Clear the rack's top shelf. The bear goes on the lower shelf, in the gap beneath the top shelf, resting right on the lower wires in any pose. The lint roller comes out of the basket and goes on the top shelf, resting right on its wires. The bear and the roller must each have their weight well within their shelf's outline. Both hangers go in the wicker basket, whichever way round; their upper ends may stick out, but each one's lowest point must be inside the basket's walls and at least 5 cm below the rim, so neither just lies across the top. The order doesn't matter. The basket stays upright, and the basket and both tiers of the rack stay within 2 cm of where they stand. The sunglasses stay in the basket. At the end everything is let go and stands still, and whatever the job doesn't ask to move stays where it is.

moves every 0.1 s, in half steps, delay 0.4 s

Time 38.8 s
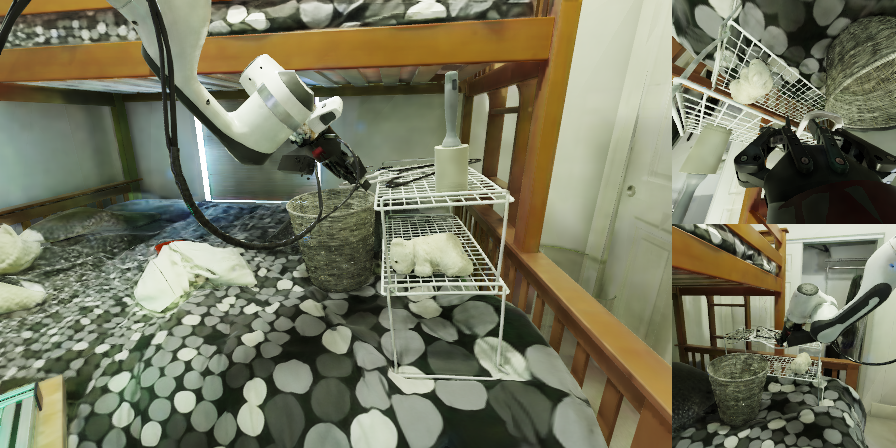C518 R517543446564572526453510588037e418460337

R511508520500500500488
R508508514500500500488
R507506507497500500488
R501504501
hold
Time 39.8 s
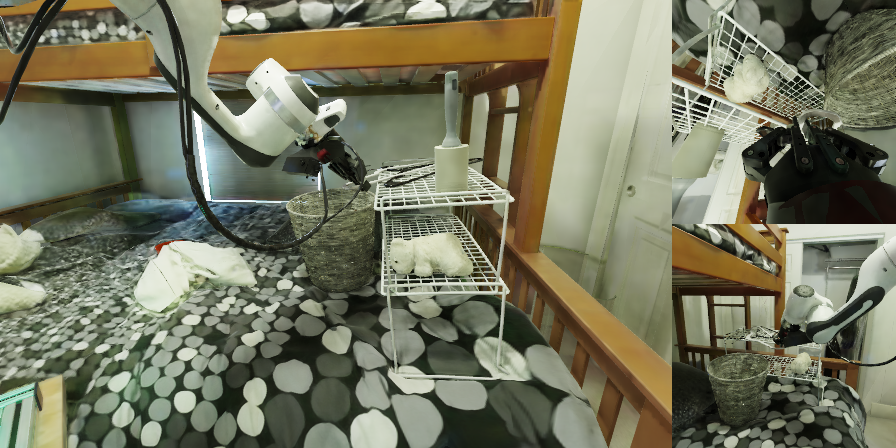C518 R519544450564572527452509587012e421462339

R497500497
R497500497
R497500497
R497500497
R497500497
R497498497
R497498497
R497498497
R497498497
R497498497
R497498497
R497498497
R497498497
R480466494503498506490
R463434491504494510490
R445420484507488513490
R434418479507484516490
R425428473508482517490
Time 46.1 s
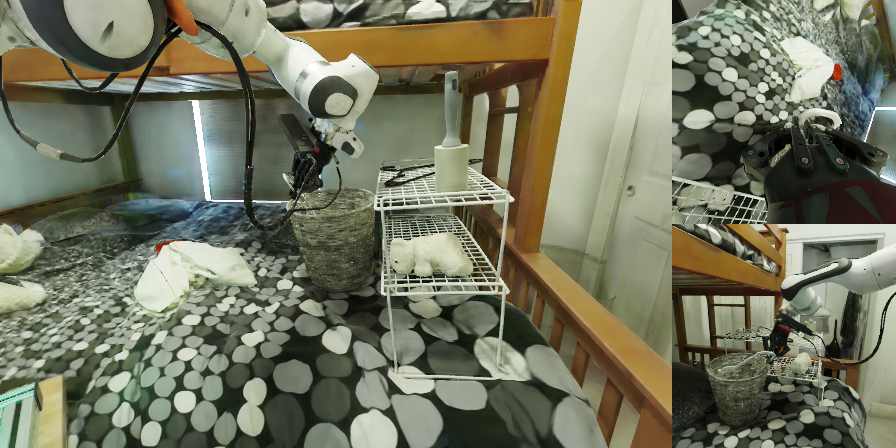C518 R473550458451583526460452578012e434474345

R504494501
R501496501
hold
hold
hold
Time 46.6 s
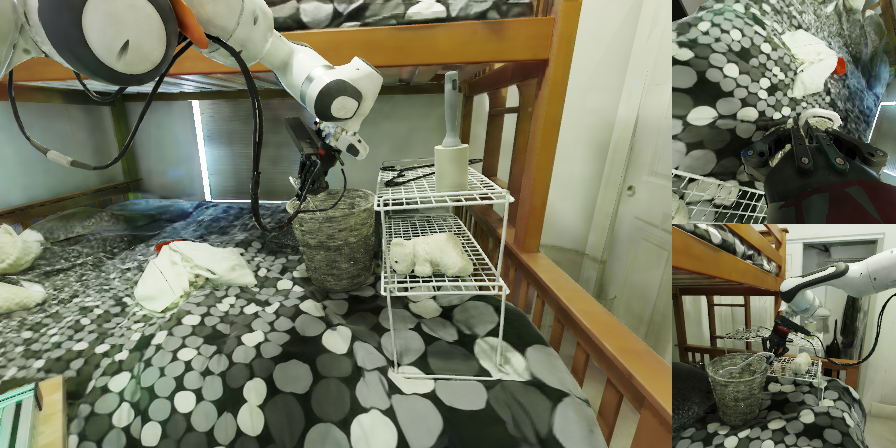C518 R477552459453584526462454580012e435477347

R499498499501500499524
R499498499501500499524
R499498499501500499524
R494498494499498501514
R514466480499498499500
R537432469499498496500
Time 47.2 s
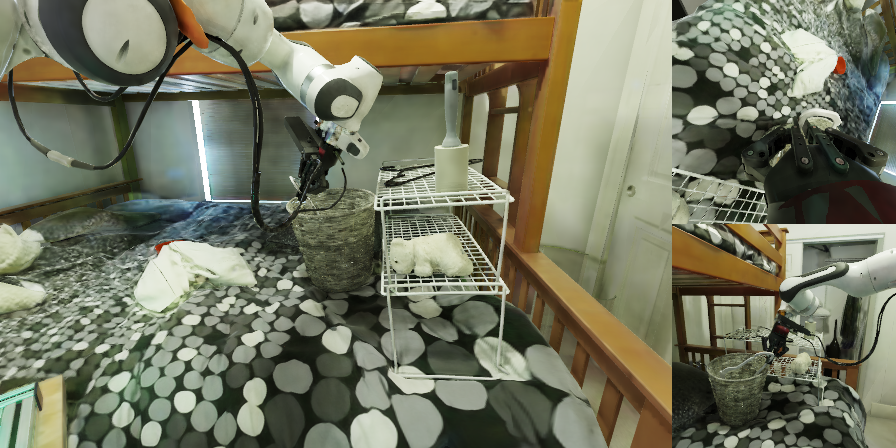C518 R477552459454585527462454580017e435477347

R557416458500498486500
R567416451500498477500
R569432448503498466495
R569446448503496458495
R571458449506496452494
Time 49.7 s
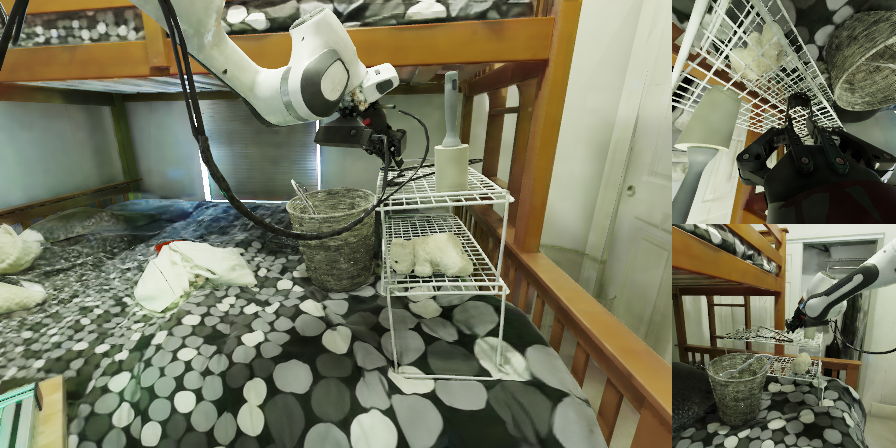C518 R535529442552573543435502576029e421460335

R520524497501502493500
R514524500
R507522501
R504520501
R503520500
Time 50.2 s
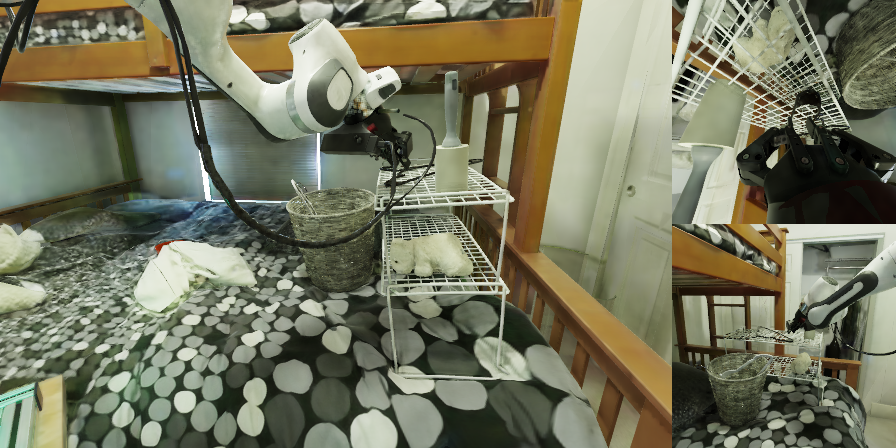C518 R539529441558569545435506576029e422461336

R503520500
R503520500
R503518500
R501512501
R501506501
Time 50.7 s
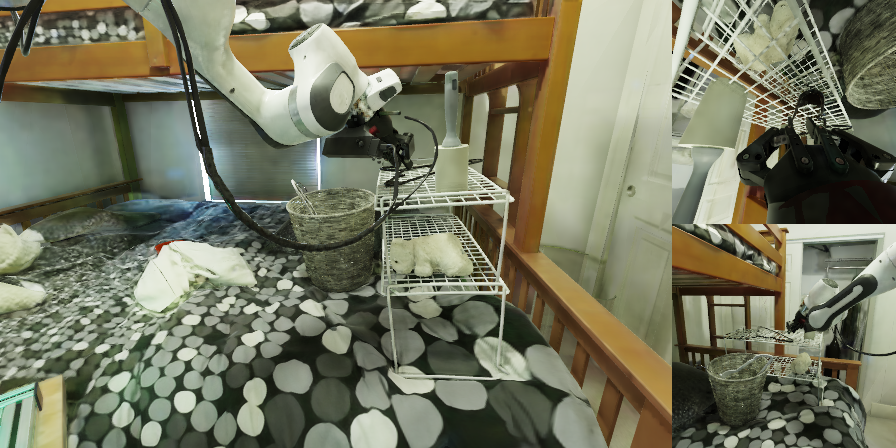C518 R540530441559567545435506576029e422462337

hold
hold
hold
hold
hold
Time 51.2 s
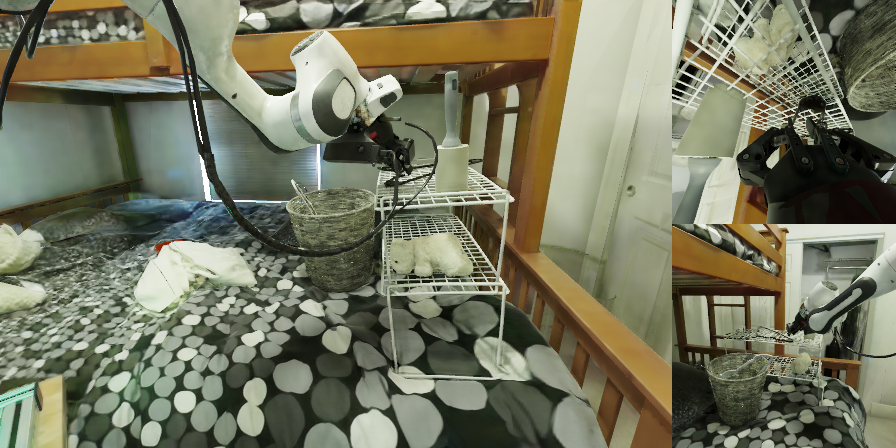C518 R540532441559568544435506576029e423462337

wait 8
R510506510500502500500
R520512520500504503500
R525516526500506503500
R525518526500506503500
R525522523
R524522518
R523522514
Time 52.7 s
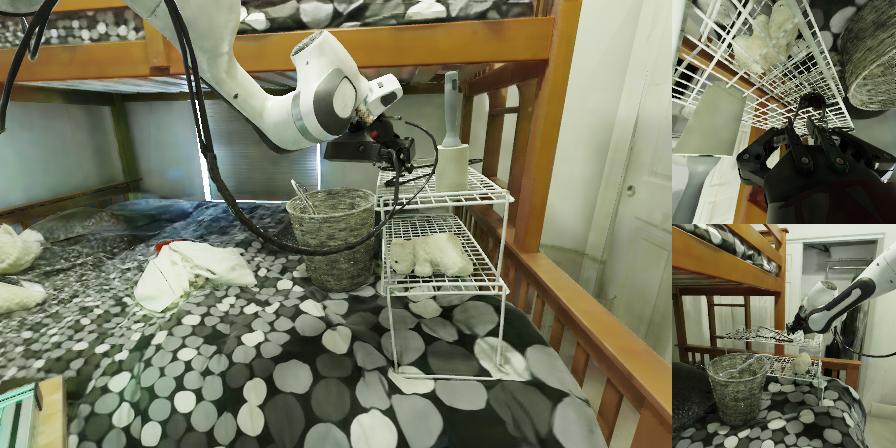C518 R541532442559567544436506577029e424463338

R521520513
R520520511
R520520511
R516518510
R513514507
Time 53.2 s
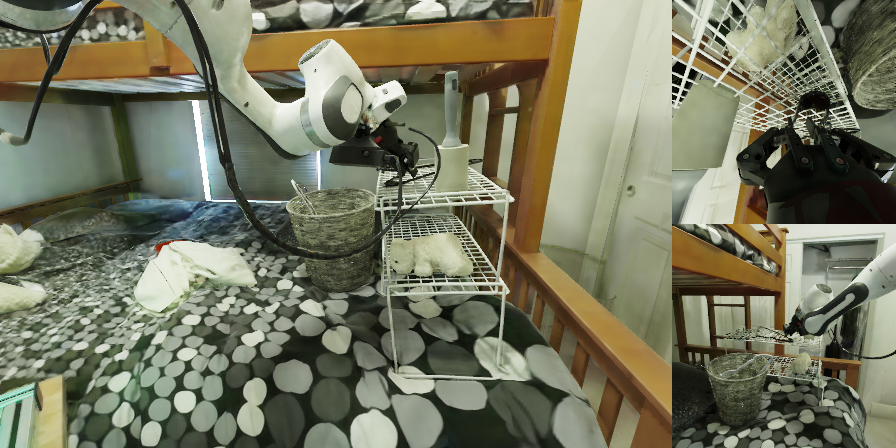C518 R544535445560567544438505578029e426466341

R508510506
R507506504
R506506503
R507506501
R504506501
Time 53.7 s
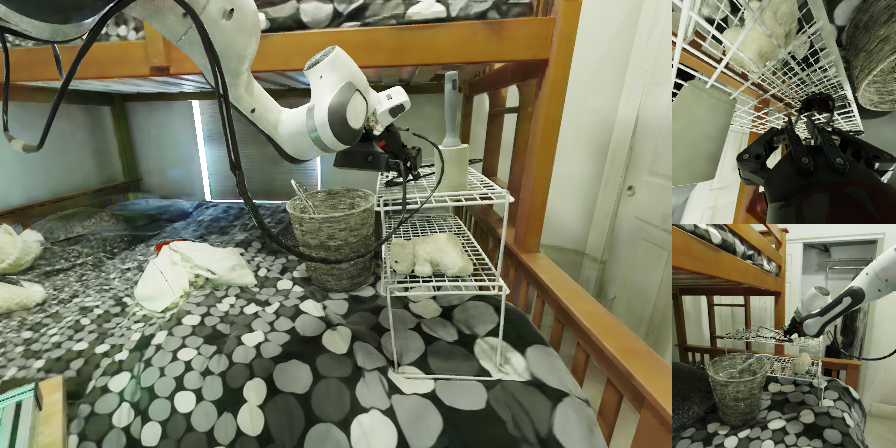C518 R546537446560567543438505578029e428468343

R504506501
hold
hold
hold
hold
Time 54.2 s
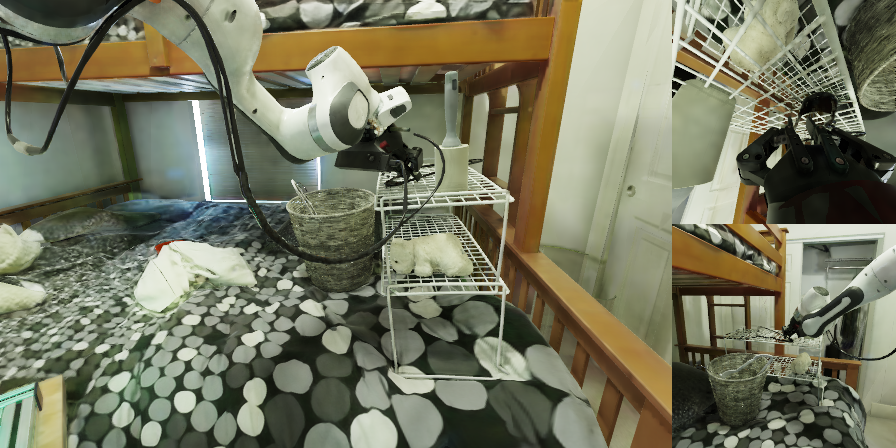C518 R547537447560568543438505578029e429469343

hold
R497498500500500500471
R497500500500500500471
R499500499500500500474
R499500499500500500485
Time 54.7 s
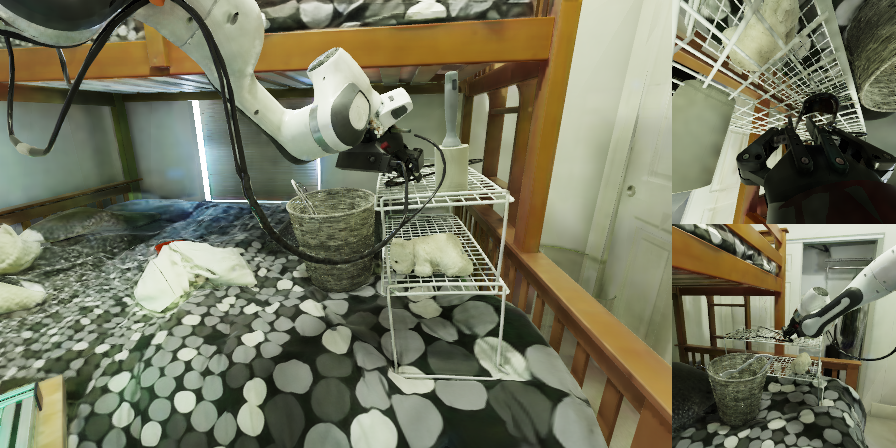C518 R547538447560568543438505578029e429469344

R499500499500500500494
R499500499500500500494
R483470497500498503494
R466440497500498506494
R442430496503494511494
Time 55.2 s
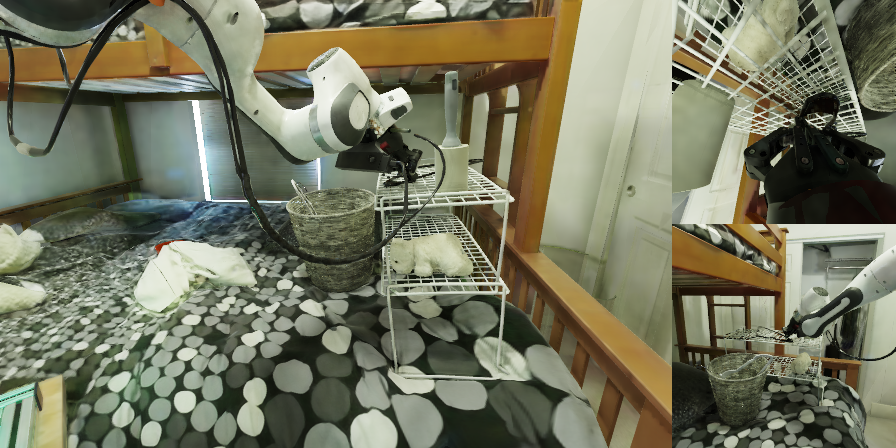C518 R547538447560568543438505578006e429469344

R421428494504492516494
R407440488504488518494
R397454484504486518494
R393464480503486520494
R391466478501486518494
R391466478501486518494
R391466478501486518494
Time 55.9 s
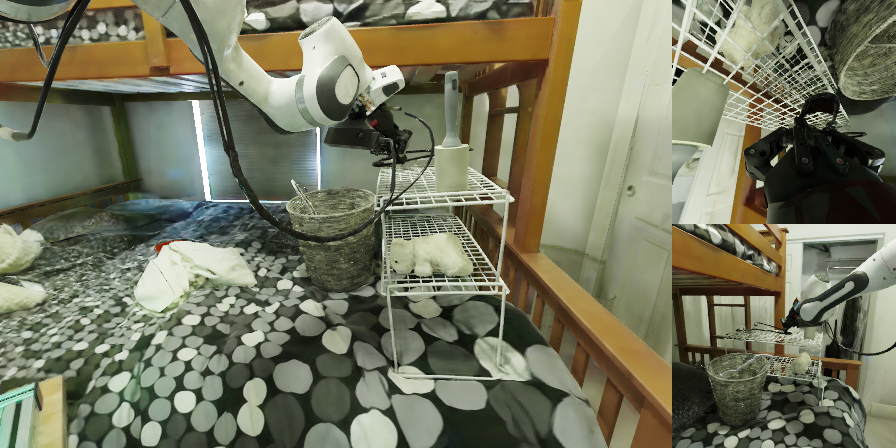C518 R539526449554571546436498577006e424464339

R391468478501486521494
R393470477500486523494
R394470478499486524494
R395472480499486524494
R395474483499486527494
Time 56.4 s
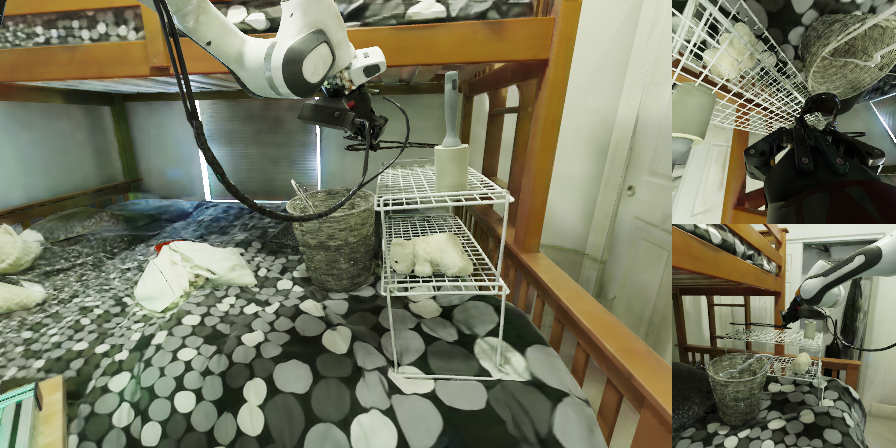C518 R522519449541575552432487572006e416457333

R395476486497486528494
R395478488496486533494
R397476493496484535494
R401480497496486541494
R405484501496488544494
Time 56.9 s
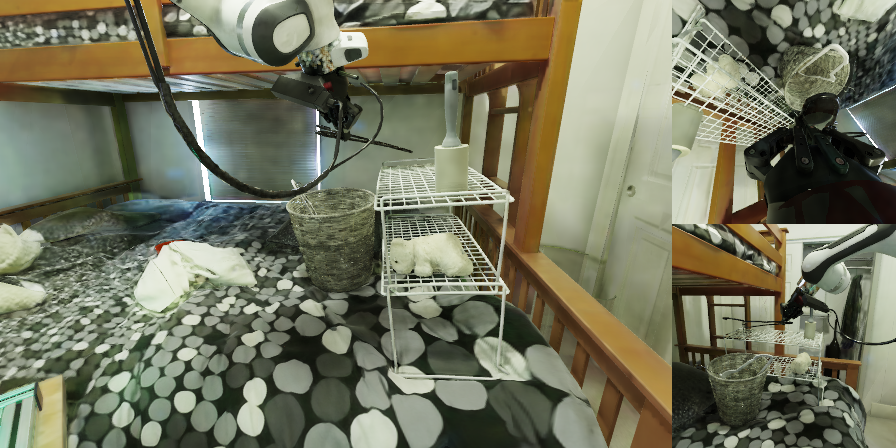C518 R505513448523582553431476568006e407453329

R422504507494496548494
R438520511494502551494
R466546517494508551494
R489564523496512549494
R507576530497514545494
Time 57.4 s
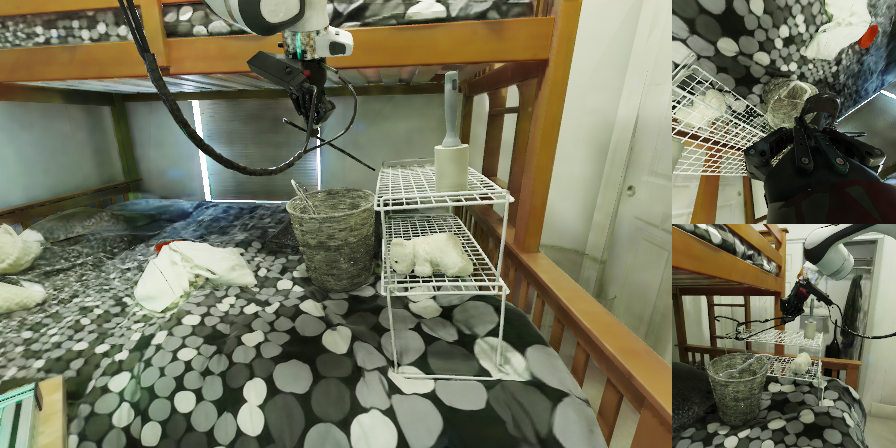C518 R486511446499588548433464565006e404452328

R518578533497516542494
R521576538498514538494
R524572541498512533494
R522570548499510527494
R522570551497508523494
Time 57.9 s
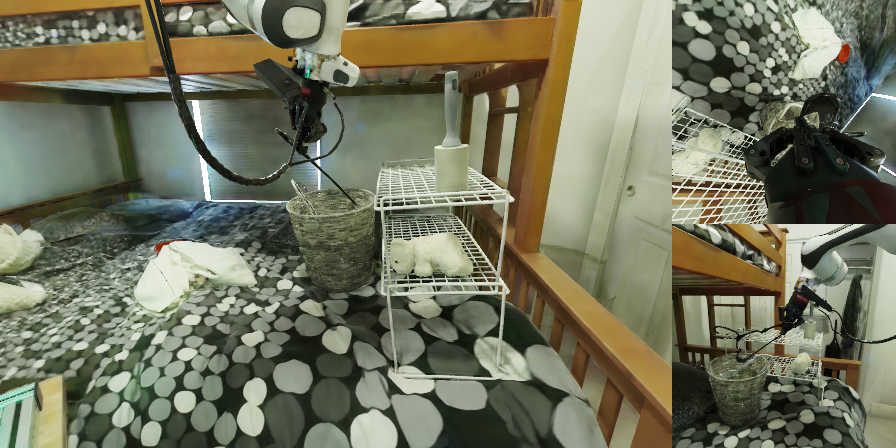C518 R481523446478589541449454573006e413456331

R521570555497506517494
R522568557497504514494
R517546545499502510494
R517540542499502507494
R518532538
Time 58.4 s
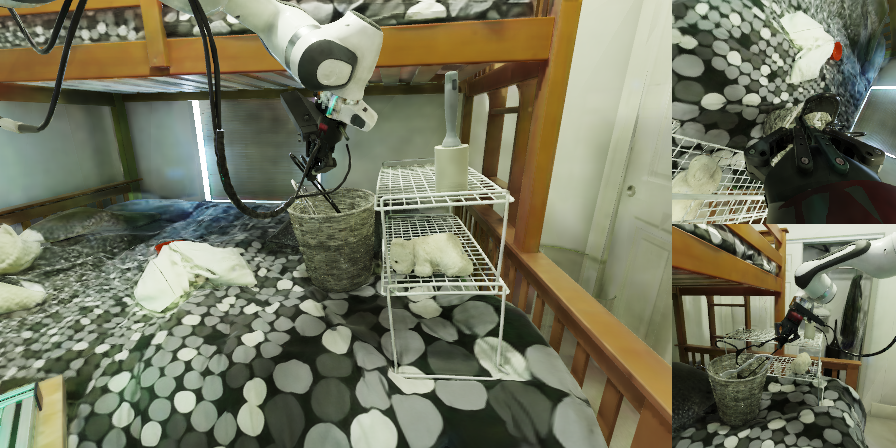C518 R485537450466585540463449578006e425463336

R517530537499500504494
R514524531
R513522530
R511518525500500503494
R508514523
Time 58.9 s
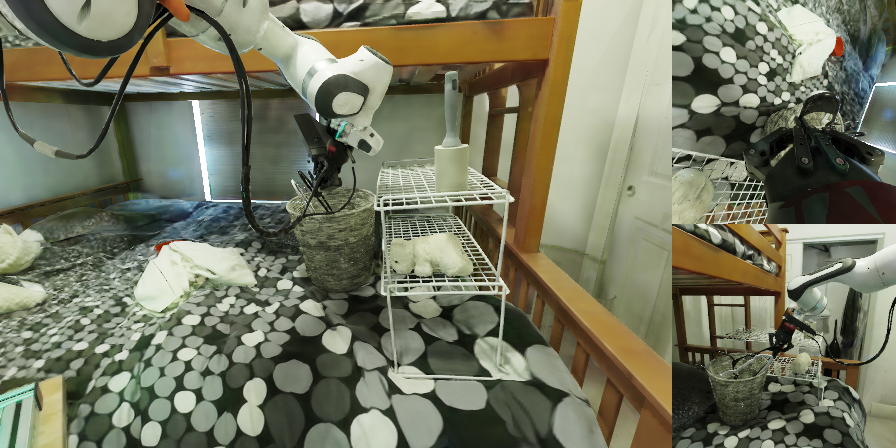C518 R487549456462584538468449580006e433472342

R507512521
R507512521500500503494
R508512520
R507510518
R507506516
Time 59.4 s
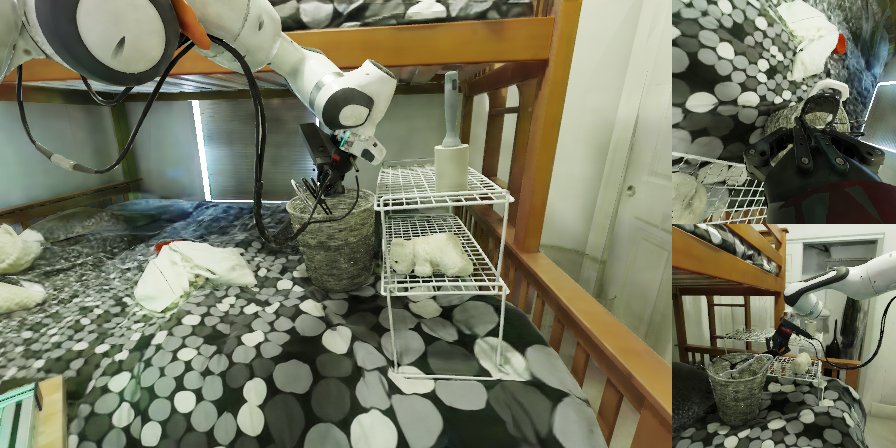C518 R489554460461584537469450581006e437478346

R504500513
R503496511
R501494510
R500496508
R501496507
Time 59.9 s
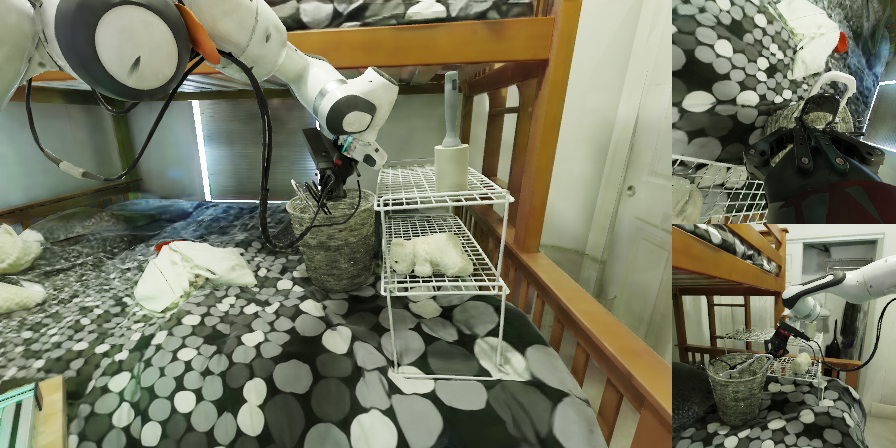C518 R490557461460584536469450581006e438481348

R500498506
hold
hold
hold
hold
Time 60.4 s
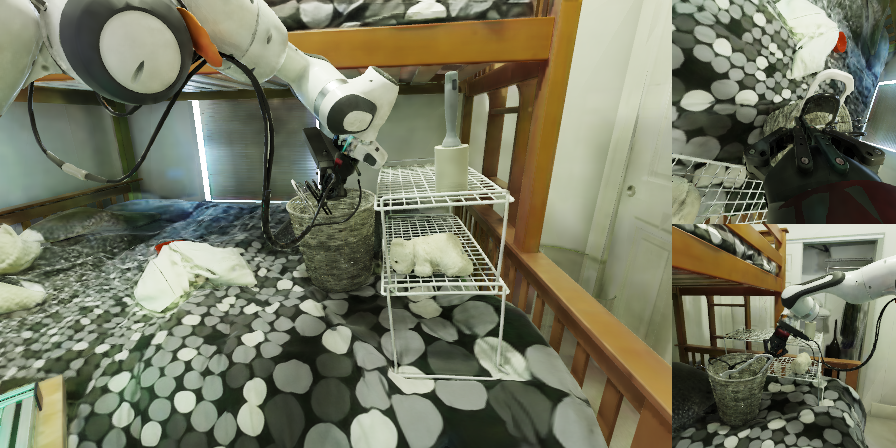C518 R490557463460584536469450581006e438481349

hold
R499500499501500501526
R499498499501500501526
R499498499501500501525
R499498499501500501515
R507462482501500501510
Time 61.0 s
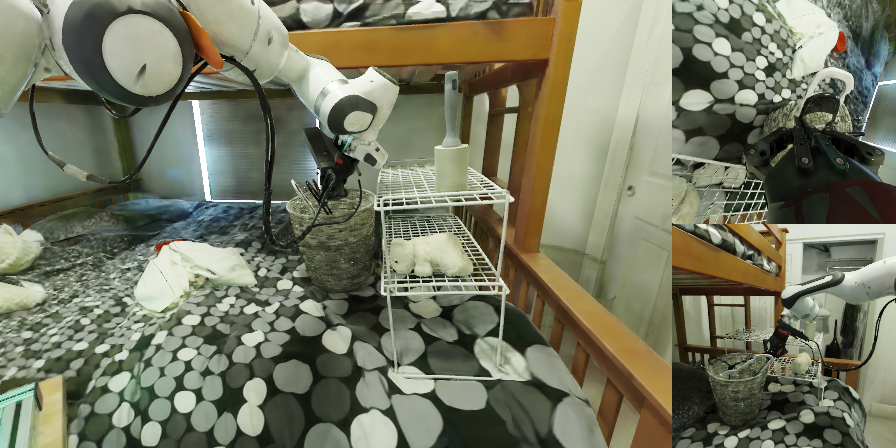C518 R491557463460584537469450581007e439482349

R516428465501500501505
R499400450501500501524
R475386441500500500520
R451394442500500500534
R431412445499500499525
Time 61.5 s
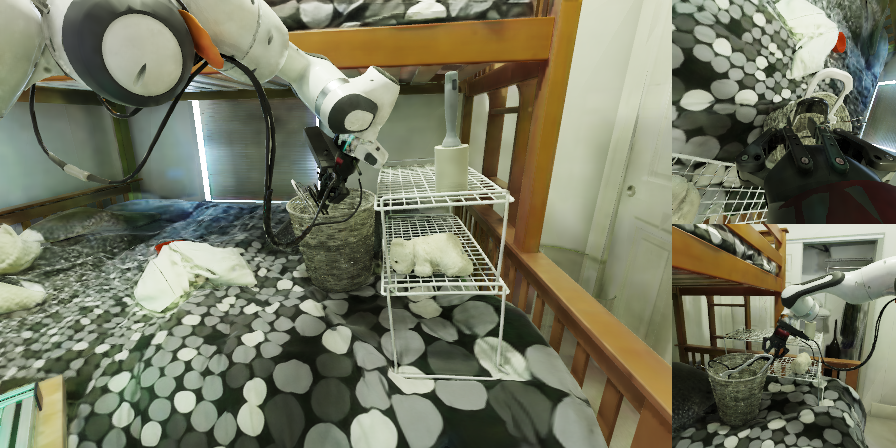C518 R491556463460584536469450581034e439482349

R424434446497500500528
R425450447497502500518
R445474456497502500510
R462492465
R475504474
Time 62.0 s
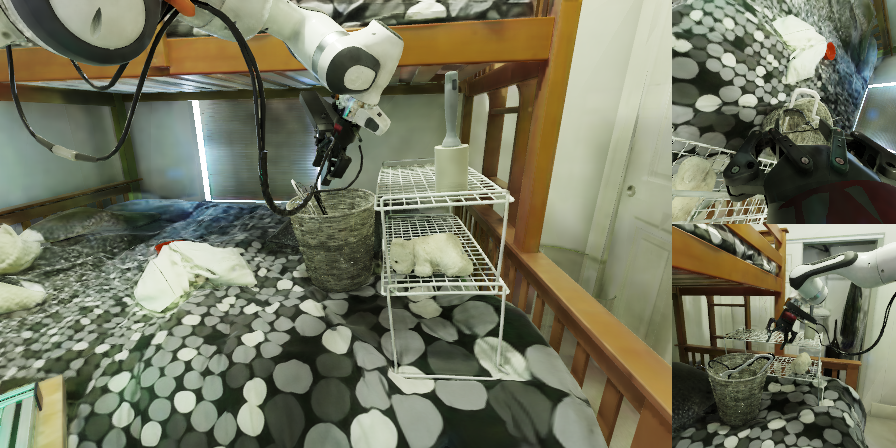C518 R489536455459583537469449580074e434473343

R482508482
R484508487
R486504489
R489502491
R492502494
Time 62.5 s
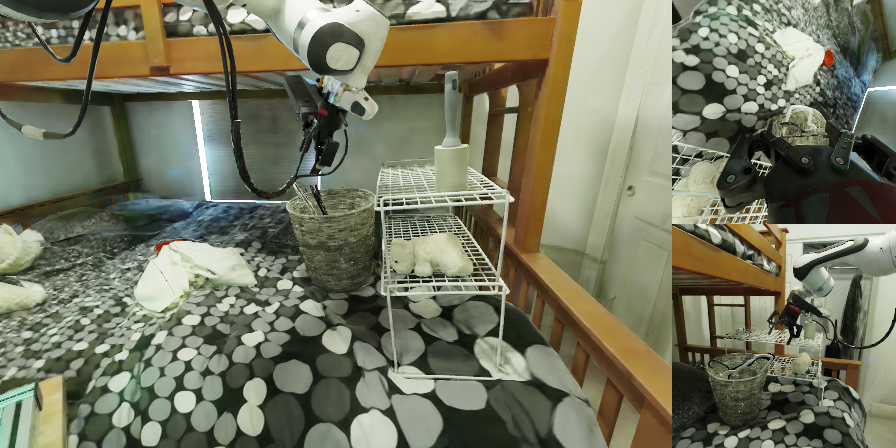C518 R482531451460584536469450581088e427466339

R494504497
R497504500
R500504500
hold
R504500501
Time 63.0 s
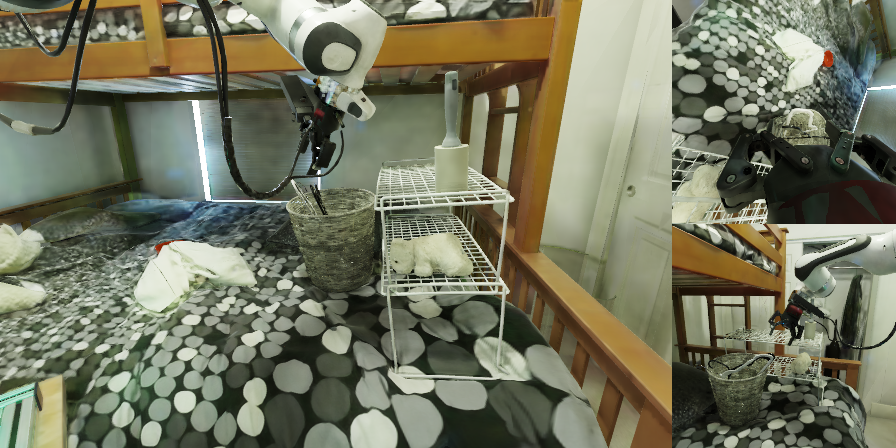C518 R481531449459584537470450581088e426464337

R503498503
R503498503
R501498504
R501498504
R501498504
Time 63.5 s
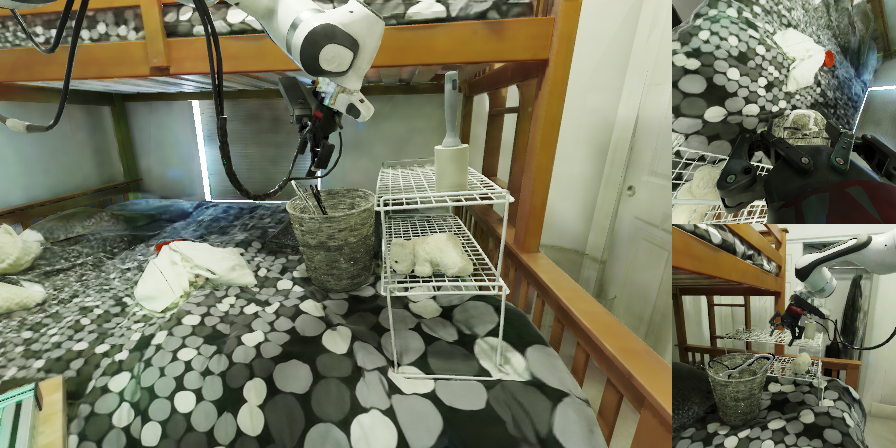C518 R480531449460584537469450581088e425463337

R501498504
R501498504
R503498503
hold
hold
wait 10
